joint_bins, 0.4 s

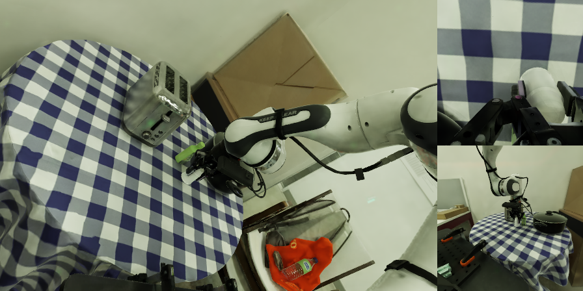R joints -10 36 1 -123 -5 161 -1, 548 -83 76, 0 0 -100, 7 100 0, 41. Camera 3 500 601, 64 -63 -44, -16 -67 73

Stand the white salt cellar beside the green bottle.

128 140 128 135 127 133 128 2
